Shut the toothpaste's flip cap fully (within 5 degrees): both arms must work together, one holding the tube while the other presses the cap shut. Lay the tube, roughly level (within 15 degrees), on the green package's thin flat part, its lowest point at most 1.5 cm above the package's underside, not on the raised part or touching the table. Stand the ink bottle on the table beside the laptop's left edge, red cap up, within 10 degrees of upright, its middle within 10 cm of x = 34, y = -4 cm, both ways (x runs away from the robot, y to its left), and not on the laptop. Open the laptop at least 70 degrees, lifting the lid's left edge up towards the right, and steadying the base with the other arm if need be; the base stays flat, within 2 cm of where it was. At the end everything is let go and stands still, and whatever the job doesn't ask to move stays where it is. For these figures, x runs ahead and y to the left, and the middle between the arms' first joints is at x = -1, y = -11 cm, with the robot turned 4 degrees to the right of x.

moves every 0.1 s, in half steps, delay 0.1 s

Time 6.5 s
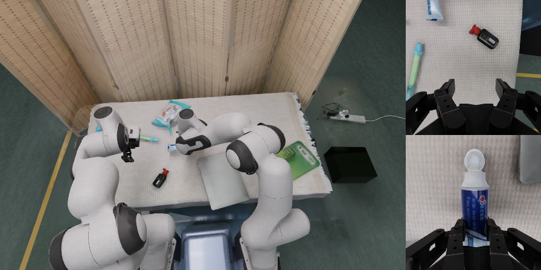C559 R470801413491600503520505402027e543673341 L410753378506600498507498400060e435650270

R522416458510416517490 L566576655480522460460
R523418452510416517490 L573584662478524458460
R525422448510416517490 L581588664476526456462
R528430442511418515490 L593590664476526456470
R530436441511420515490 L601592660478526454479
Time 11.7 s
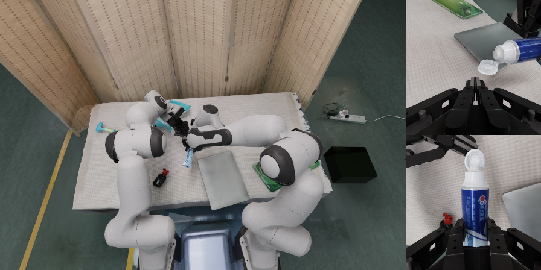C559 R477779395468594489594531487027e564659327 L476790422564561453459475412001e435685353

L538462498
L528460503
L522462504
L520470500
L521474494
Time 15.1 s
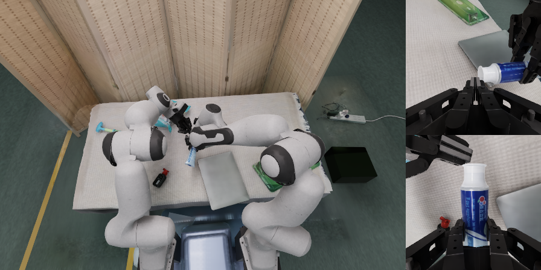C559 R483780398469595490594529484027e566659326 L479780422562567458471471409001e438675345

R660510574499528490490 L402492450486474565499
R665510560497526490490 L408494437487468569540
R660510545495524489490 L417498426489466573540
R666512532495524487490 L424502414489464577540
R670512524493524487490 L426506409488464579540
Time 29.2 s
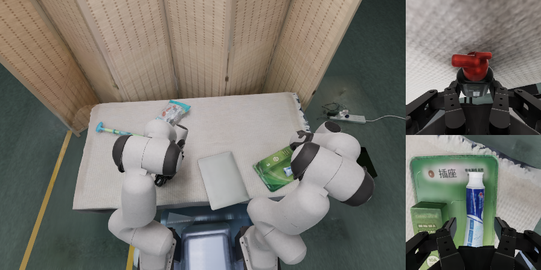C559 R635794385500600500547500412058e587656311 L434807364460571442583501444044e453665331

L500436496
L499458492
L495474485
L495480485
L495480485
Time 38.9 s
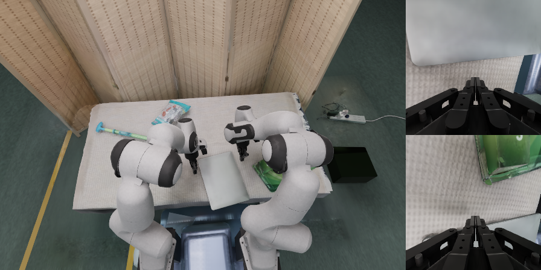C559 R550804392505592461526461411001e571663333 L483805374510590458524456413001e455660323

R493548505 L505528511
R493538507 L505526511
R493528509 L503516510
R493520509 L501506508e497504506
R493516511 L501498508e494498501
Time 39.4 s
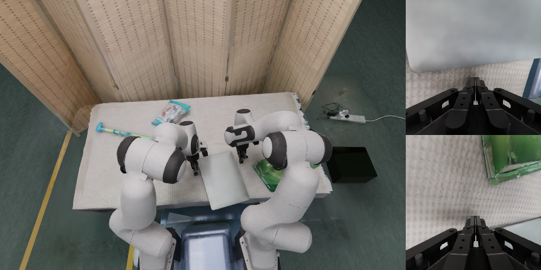C559 R550809391504592461526461412001e572666336 L483811374510590458524456413001e457663327

R495516512 L499494508
R495516512 L495494508
R495516512 L493494509
R495514510 L491494507
R495510508 L491494505
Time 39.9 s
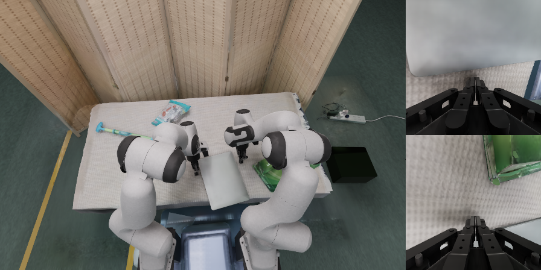C559 R550810392505592461526461412001e572666337 L484812374511590458524457413001e457663328

R497506506 L494494503
L496494500
L496494498
L498494498
L500494496
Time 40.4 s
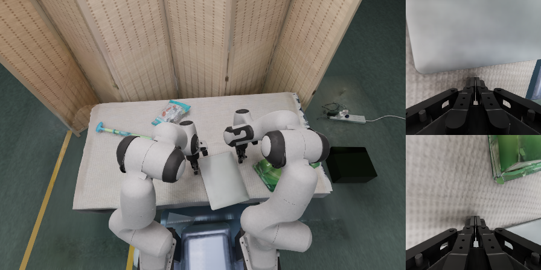C559 R549812392505592460526461412001e572668338 L483811375510591459524458413001e457663328

L500496496
L498498496
L499498494
L497500494
L497500494
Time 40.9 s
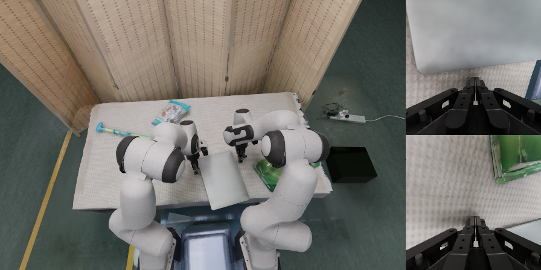C559 R549812393504592460526461412001e572668339 L484811376510591459524458412001e456663327

L498500496
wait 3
R492500495 L508500505
R482500494 L515500507
R479500492 L521500510
R475500492 L527502511
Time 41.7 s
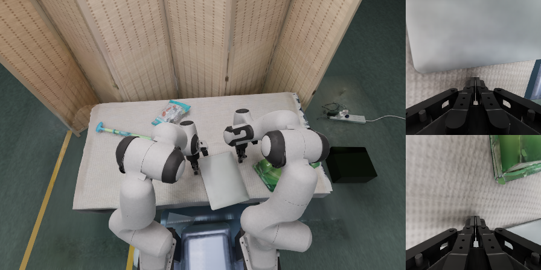C559 R549812393505592460526461412001e571668339 L484811375510591459525458413001e456663327

R473500491 L529502513
R473500489 L531504513
R479500492 L525506512
R481500492 L525508512
R481500490 L525510512
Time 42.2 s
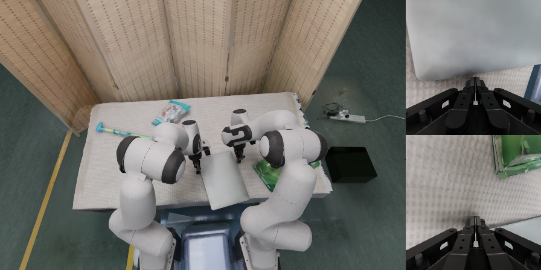C559 R547812393506592460527460412001e570668339 L487810376510591460524459412001e457663327

R481500490 L529510513
R481500490 L527512511
R481500490 L525514510
R481500490 L525514510
R481500490 L525514510
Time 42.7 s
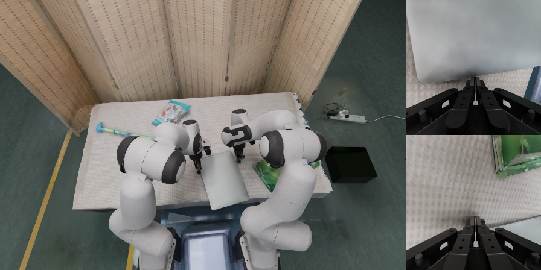C559 R546812393506592460527460412001e570668339 L488810376510591460525459412001e457663327

R483500490 L525514510
R487500493 L525514510
R491500493 L525514510
R491500493 L525514510
R491500493 L525512510
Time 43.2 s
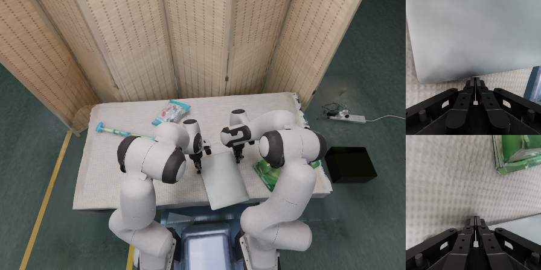C559 R545812392506592460526460412001e570668339 L488810376510591459525458413001e457663327

R491500493 L525512510
R491500493 L525512510
R491500493 L525512510
R491500493 L525512510
R491500493 L525512510
R491500493 L525512510
R491500493 L525512510
R491500493 L511512507
R491500493 L502510504
R491500493 L498508502
R491500493 L496508502
R491500493 L492508501
R491500493 L496508502
R491500493 L498510502
R491500493 L504510504
R491500493 L510510505
R491500493 L510510505
R491500493 L515510507
R491500493 L521510508
R491500493 L523510508
R491500493 L523510508
R491500493 L523510508
R491500493 L523510508
R491500493 L523510508
R491500493 L523510508
R491500493 L523510508
R491500493 L523510508
R491500493 L523510508
R491500493 L523510508
R491500493 L523510508
R491500493 L523510508
R491500493 L523510508
R491500493 L523510508
R491500493 L512508505
R491500493 L502504504
R491500493 L494504501
R491500493 L488502499
R491500493 L484500498
R491500493 L480504498
R491500493 L476506496
R491500493 L482508496
R491500493 L486510497
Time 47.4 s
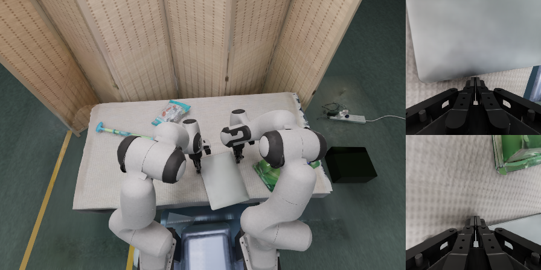C559 R545812392506592460526460412001e570668339 L487810377510591459525458413001e457663327

R491500493 L492510497
R491500493 L494510497
R491500493 L494508499
R491500493 L494508499
R491500493 L494508499
R491500493 L494508499
R491500493 L494508501
R491500493 L494508501
R491500493 L494506501
R491500493 L496504502
R491500493
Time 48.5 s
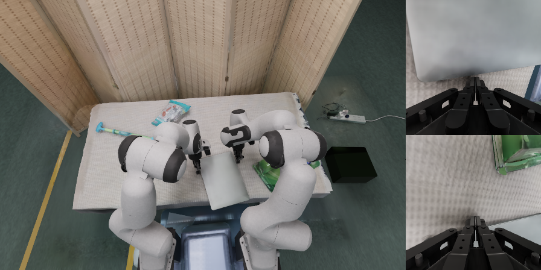C559 R545812392506592460526460412001e570668339 L486811376509591459525458413001e457664328

R491500493
R491500493
R491500493
R491500493
R491500493
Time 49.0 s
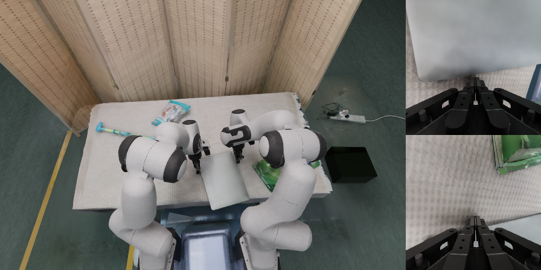C559 R545812392506592460526460412001e570668339 L486811376509591459524458413001e458664328

R491500493
R491500493
R491500493
R491500493 L504498500
R491500493 L508500501
R491500493 L512500503
R491500493 L514500503
R491500493 L516502506
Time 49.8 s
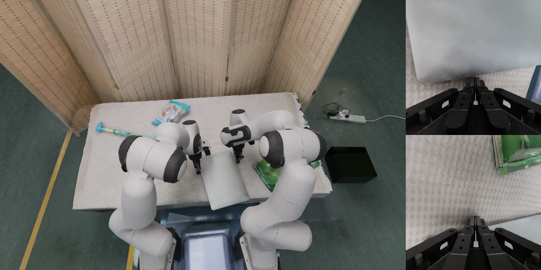C559 R545812392506592460526460412001e570668339 L487811376510591459524458413001e458664328

R491500493 L519502508
R491500493 L521502510
R491500493 L523504512
R491500493 L523504512
R491500493 L523504512
R491500493 L523504512
R491500493 L523504512
R491500493 L523504512
R491500493 L523504512
R491500493 L523504512
R491500493 L523504512
R491500493 L523504512
R491500493 L523504512
R491500493 L523504512
R491500493 L523504512
R491500493 L523504512
R491500493 L525500508
R491500493 L530498505
R491500493 L530492505
R491500493 L532488505
R491500493 L532480505
R491500493 L531474507
R491500493 L531466507500498498499
R491500493 L533458507500498496499
R491500493 L535448507501498492499
R491500493 L535438507503498488499
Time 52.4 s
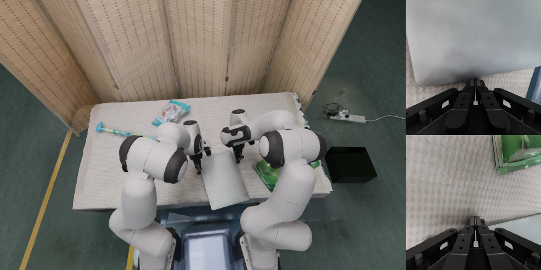C559 R545812392506592460526460412001e570668339 L488811376510591459524458412001e458664328

R491500493 L537430508504498482499
R491500493 L539424508506500478499
R491500493 L541418508506500474499
R489500493 L544414506507500473499
R487500493 L546408506507500473499
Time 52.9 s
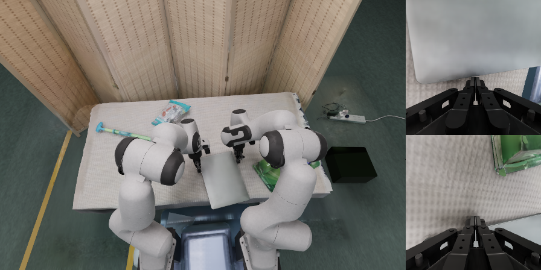C559 R546812392506592460525460412001e570668339 L488807377515591461521458412001e456661325

R485500493 L548402507507500471499
R483500492 L556394507507500471499
R483500492 L561390510507500469499
R483500492 L571386513509498469499
R483500492 L579384516509498469499
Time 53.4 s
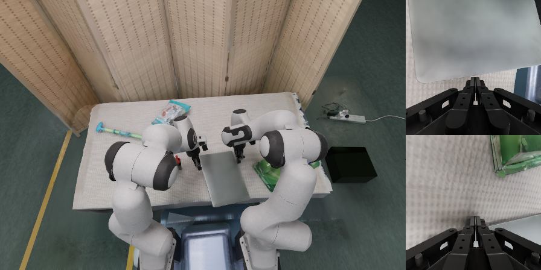C559 R547812392505592460525460412001e570668339 L490797377526589463516458411001e451657319

R488500495 L591382519509500469499
R492500495 L599382519509500471499
R502468498500496504499 L612386523509500471499
R512438501500494504499 L622390526507500471499
R526412506500494504499 L636398529507500473499
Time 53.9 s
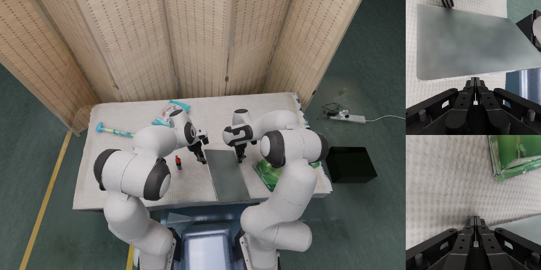C559 R549811393505592460524460411001e571667338 L498782380538587468512461409001e447653311

R535386509500494504499 L638410525502502476499
R549380515500494502540 L631430519500504484499
R572388521502494498540 L607450516497504494499
R575414519502494498540 L571468517494500499499
R586432520500496500540 L566480520492498501499
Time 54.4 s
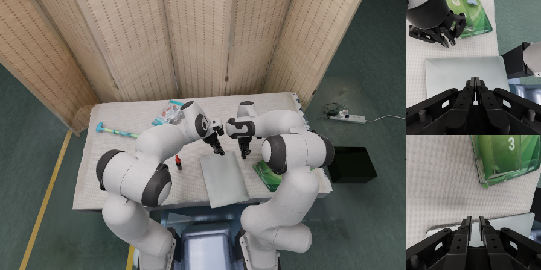C559 R554797395504591460525460412018e570662331 L521767384549583472506465406001e449653308

R594442521500496500540 L568484523492498501499
R582454520500496502540 L556488519492498503499
R592456523500496500540 L557492517492498503499
R598456525500496500536 L555494517492498503499
R586460522500496500527 L541496514492498503499
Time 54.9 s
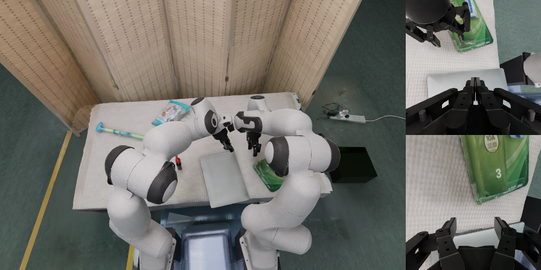C559 R565791398503592460525460412063e572660328 L533764387549583472505465406001e453655312

R569466517500494498518 L500486504492498503540
R547472509500494498509 L460478494492498503540
R534478505498494498500 L433470486492498503540
R530478503498494496500 L435470486494498503540
R530478505498494496500 L437460482496500504540
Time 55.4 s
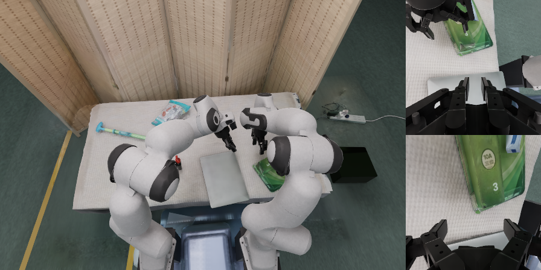C559 R571789399502592460525461411085e574660327 L534762389550582471506463407025e454655313

R530480505500494496500 L446458477498502504540
R528482505500494496500 L450458475498504504540
R524486502 L452462475497504506540
R514492499 L454468478497504506532
R506496499 L454476482497502508524
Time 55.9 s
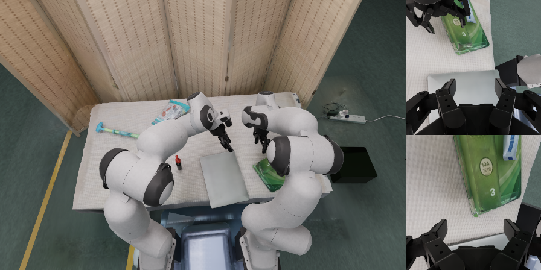C559 R575787400504591460526460412085e574660327 L529756388551581471506463407065e450653309

L456480482497502508516
L456482482497502508507
R496502498 L458480482497502508500
R496502498 L458482482497502510500
R496502498 L461486484497502510500
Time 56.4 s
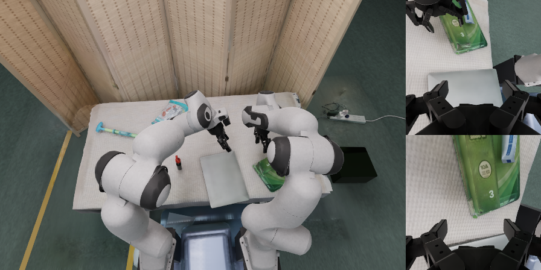C559 R575786400505591460527460412085e573660327 L527752387552581471506463407085e448652306

R496502498 L463492484495502510500
R498502498 L467496485495500510500
L467498487495500510500
L467498487495500510500
L473496489497500508500
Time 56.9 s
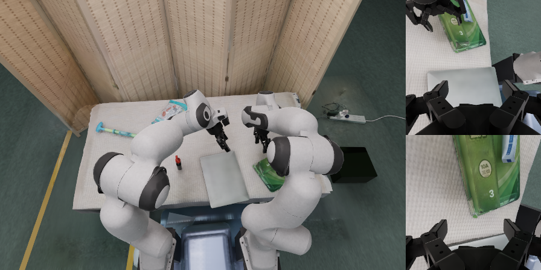C559 R575786400505591460527460412085e573660327 L525752386550581470505463407085e448652305

L483494492
L495496493
L500498496
L504502496
L504504500
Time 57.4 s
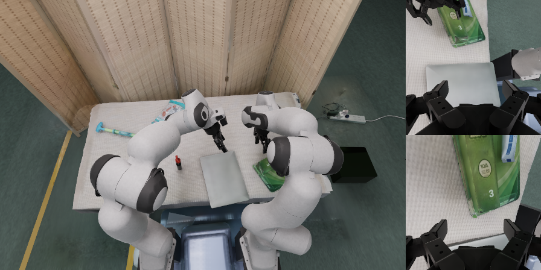C559 R575786400505591460527460412085e573660327 L522751385548582469507462408085e447651304

L502504502
L502502504
L501502506
L501502506
L502502504
L502502504
L504502504
R483504492500502500460 L485516491500500504460
R464508482500502500460 L466530479497502508460
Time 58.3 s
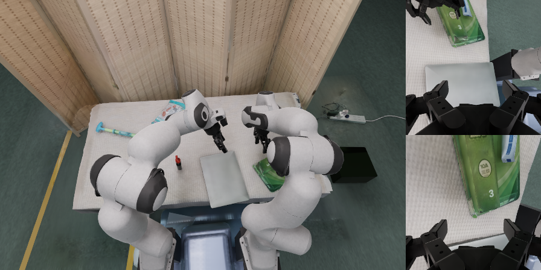C559 R575786400505591460527460412084e573660327 L522751385548582469507462408083e446651304

R443516470500504500460 L445548463497502514460
R423522463500504500460 L430558453496502518460
R411530459500506502460 L421566444496500520460
R409536459500506502460 L417570440498500520460
R417546464502508502460 L416578438498500522460
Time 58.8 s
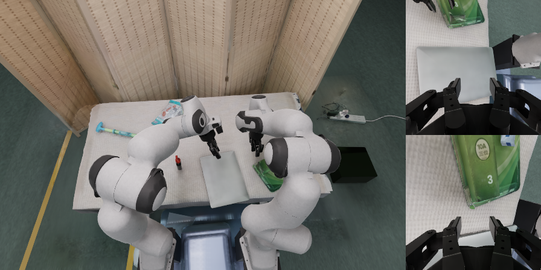C559 R566790394506590457526458413039e571659326 L512761378539585465508459409042e446651303

R425554467502508502466 L416584438498500522462
R440562476502508504476 L419590440498500524471
R449570483500508504485 L423596444498500524479
R462568494500508504495 L432600453498500524488
R472566501500508504500 L442606460498500522500
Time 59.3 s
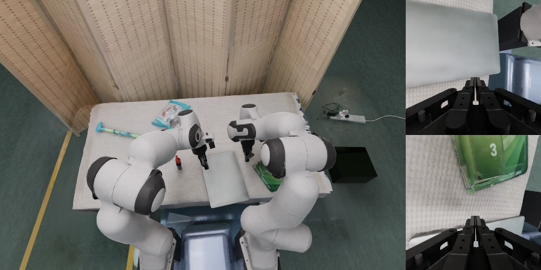C559 R556798388506590457523457413001e569660328 L498778367525589462513458410002e445651303

R479566506500506504500 L454608472496500522500
R485566509 L464610478496500522500
R487560511 L477602488496502520500
R485552511 L487596493498502518499
R479538510 L496580498499502514499
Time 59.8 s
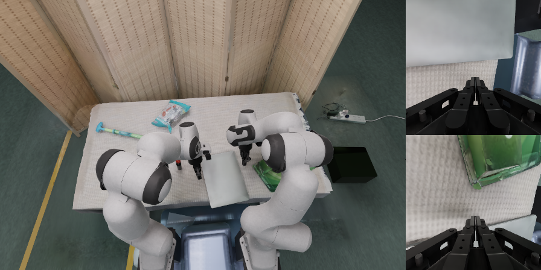C559 R554807386503590456522457412001e570663333 L489796362513590459517457411001e449653310

R473528511 L502566500499502512499
R471520511 L508554505499500508499
R469516511 L509548511501500506499
R467514511 L511540513
R467514509 L511536511
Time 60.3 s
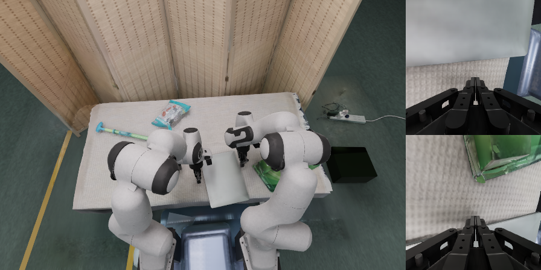C559 R550810386504590456522457413001e570665335 L488806360508590458519457412001e453657318

R467514509 L511528509
R465514507 L511522509
R465514507 L511516509
R465514507 L511510509
R465514507 L511508509
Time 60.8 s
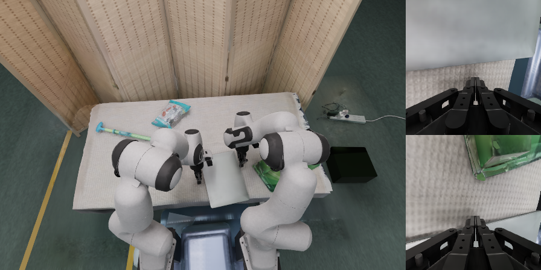C559 R550810386504590456521457412001e569665335 L488810361507590458519457412001e455659321

R465514507 L509508507
R465514507 L507508507
R465514507 L504506504
R465514507 L500504504
R465514507
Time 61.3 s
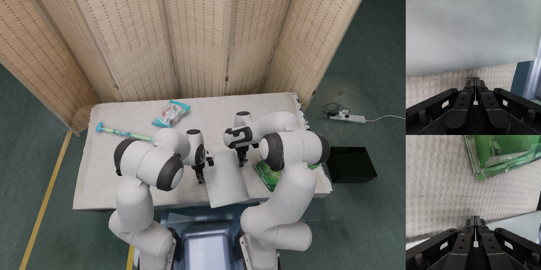C559 R550810386505590457521457412001e569665335 L490811362507591459519458411001e456660322

R465514507
R465514507
R465514507
R465514507 L502498496
R465514507 L502498496
R465514507 L502498496
R465514507
R465514507
R465514507
R487512513
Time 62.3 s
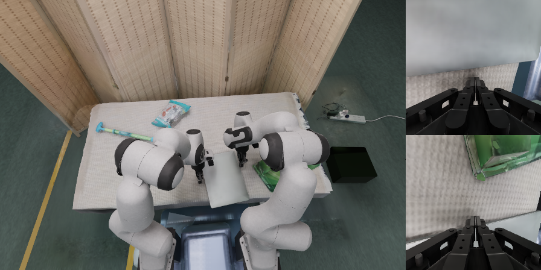C559 R550810386505590457521457412001e569665335 L490811362507591459520458411001e456660322

R506510519
R505512549
R503512579
R503514575
R496516582
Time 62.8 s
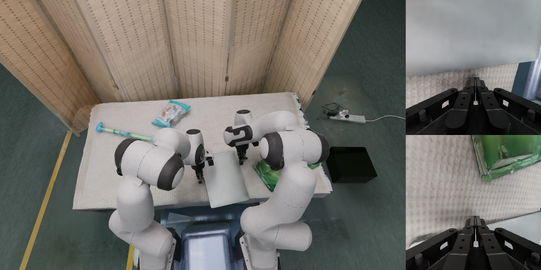C559 R550810391504591459520459411001e569666337 L490811362507591459520458411001e456660322

R495516578494498501499
R493514578494496501499
R493512572494498499499
R495512550494498499499
R495514530494498499499
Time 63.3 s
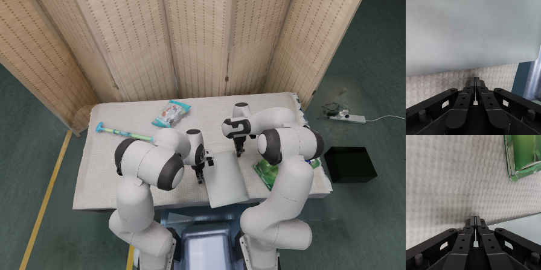C559 R547810403502591460521460411001e570671343 L490811362507591458520458412001e456660322

R493512513494498499499
R489510505494500497499
R484508502494500499499
R478508500494500499499
R478508500494500499499
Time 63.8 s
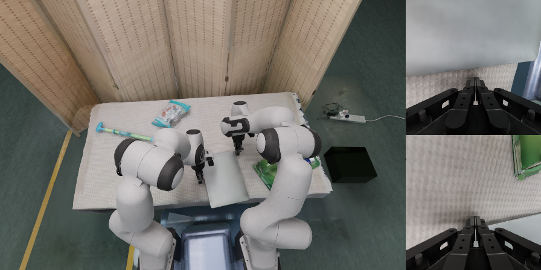C559 R546811405503591459522460411001e569673345 L490811362507591459520458411001e456660322

R472508499494500499499
R466508497494500501499
R466508497494502501499
R464508497494502501499
R464508497494502503499
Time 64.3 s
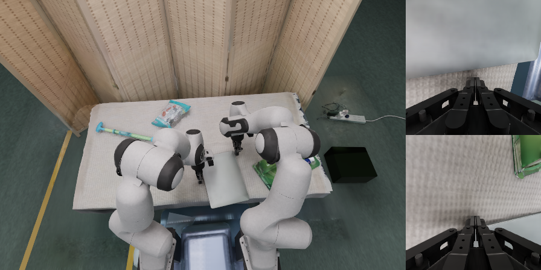C559 R545811405504591459522459411001e568673345 L490811362507591459520458411001e456660322

R466510497494502503499
R468510497494502503499
R470510497494502503499
R470510497494502503499
R472510497494502503499
R472510497494502503499
R472510497494502503499
R472510497494502503499
R472510497494502503499
R472510497494502503499
R472510497494502503499
R472510497494502503499
R472510497494502503499
R474508500494500503499 L504502500500496500499
R478508502494496503499 L510504497500494500499
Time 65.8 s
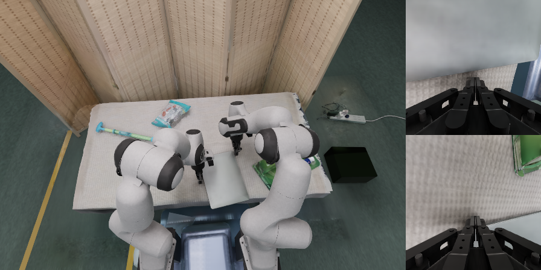C559 R544811405505591459522459411001e568673345 L490811362507591459520458411001e456660322

R480508502494496503499 L514504499
R484508502494496503499 L516506502
R486508503494498503499 L518506504
R488508503493498505499 L518506504
R488508503493498505499 L520508506
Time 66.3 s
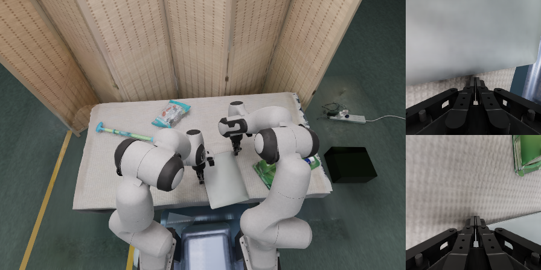C559 R544811405505591459522459411001e568673345 L491811361509591459520458412001e456660321

R488508503493498505499 L523508508
R488508503493498505499 L525508510
R488508503493498505499 L529508513
R488508503496498504499 L525510512
R488508503 L525510512
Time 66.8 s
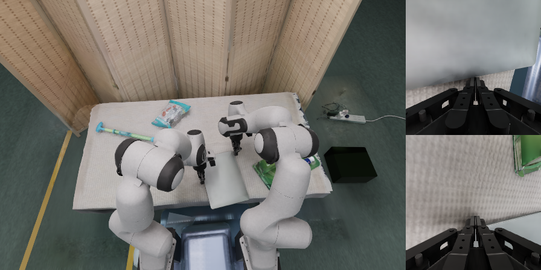C559 R544811405505591458523458412001e568674346 L493811361509591459520458412001e457660321

R488506501 L525510512
R490504501 L525510512
R490504499 L525510512
R490504499 L525510512
R490504499 L525510512
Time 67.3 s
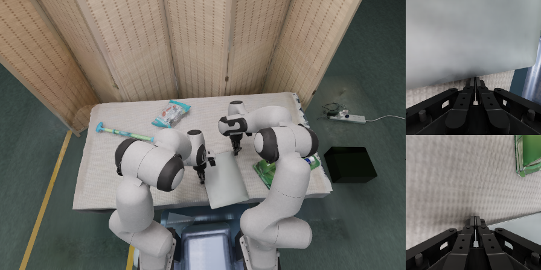C559 R544811405505590457524457413001e568675346 L493811361509591459521458412001e457660321

R490504499 L525508512
R490504499 L525508512
R490504499 L525508512
R490504499 L525508512
R490504499 L525508512
R490504499 L525508512
R490504499 L525508512
R490504499 L527506509
R490504499 L530504505
R490504499 L530500505
R490504499 L530494505
R490504499 L530488505
R490504499 L532480505500498500499
R490504499 L532472505500500498499
R490504499 L531464507500500496499
R490504499 L533454507503500492499
R490504499 L535444507503500488499
R490504499 L537436508504500484499
R490504499 L537428510506500478499
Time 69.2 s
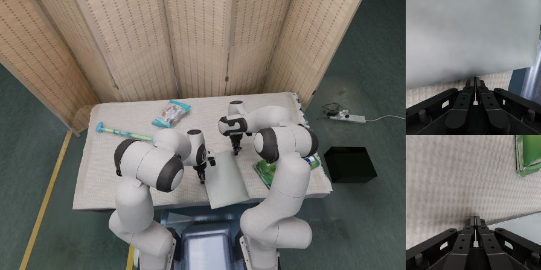C559 R544811405505590457524457413001e568675346 L493809361510590458521457412001e456659320

R488504499 L537424512508500477499
R488502497 L537420514509500473499
R488502497 L541416516509500473499
R488502497 L543412516509500473499
R488502497 L549408517511500473499
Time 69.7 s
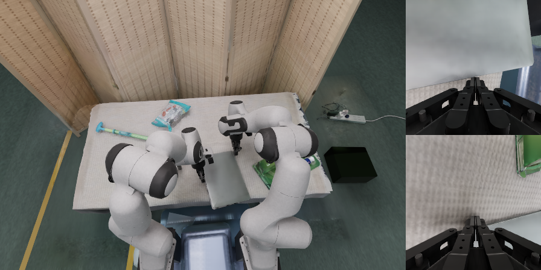C559 R544811405505590457524457413001e568675347 L494802360519589460517457412001e452655314

R488502497 L554406519511500471499
R488502497 L551422517510500477499
R488502497 L547440517508500483499
R488502497 L541458516507500489499
R488502497 L537470516505500490499
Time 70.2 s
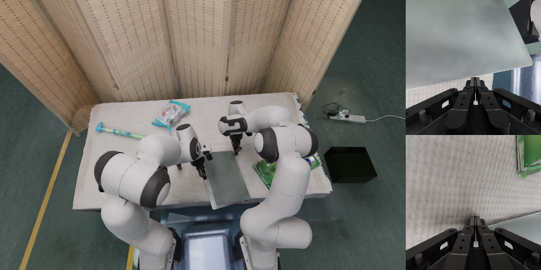C559 R544811405505590457524457413001e568675347 L497792361528588462513458410001e448652307

R488502497 L533476515505500492499
R488502497 L533478515503500492499
R488502497 L533478515503500492499
R488502497 L533478515503500492499
R488502497 L533478515503500492499
R488502497 L533478515503500492499
R488502497 L533478515503500492499
R488502497 L533478515503500492499
R488502497 L533478515503500492499
R488502497 L533478515503500492499
R488502497 L500500500500500500499
R488502497
R488502497
R488502497
R488502497
R488502497
R488502497
R488502497
R488502497
R488502497 L506498501
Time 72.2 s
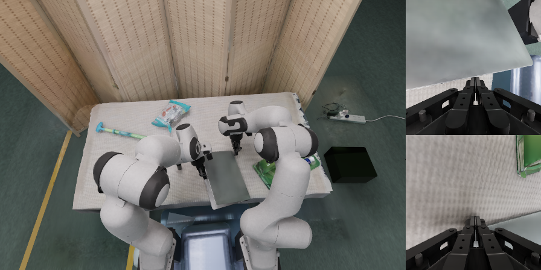C559 R544811405505590457524457413001e568675347 L497791361528588463513458410001e448652306

R488502497 L514496503502500498499
R488502497 L518492504505500494499
R488502497 L524488506505500488499
R488502497 L529480507506500482499
R488502497 L535472507508500479499
R488502497 L543458510508500477499
R488502497 L551446511510500475499
